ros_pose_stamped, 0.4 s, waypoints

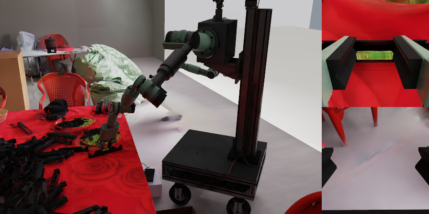R 735 -432 97, 75 0 -66, 1 -100 1, 75. L 510 549 36, 40 -27 -88, -56 -83 0, 37. Base. Camera -428 1924 874, 38 -86 -34, -92 -40 0
right_pose: {position: {x: 0.7351, y: -0.4322, z: 0.0967}, orientation: {x: 0.910, y: 0.008, z: 0.414, w: 0.004}}
right_gripper: {position: 0.0754}
left_pose: {position: {x: 0.5098, y: 0.5488, z: 0.0356}, orientation: {x: 0.926, y: -0.283, z: 0.239, w: 0.071}}
left_gripper: {position: 0.0368}
base: {forward: 0.0000, left: 0.0000, turn_left: 0.000}

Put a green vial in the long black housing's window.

right_pose: {position: {x: 0.7350, y: -0.4322, z: 0.0966}, orientation: {x: 0.910, y: 0.008, z: 0.414, w: 0.004}}
left_pose: {position: {x: 0.5075, y: 0.5469, z: 0.0310}, orientation: {x: 0.925, y: -0.288, z: 0.238, w: 0.073}}
left_gripper: {position: 0.0470}
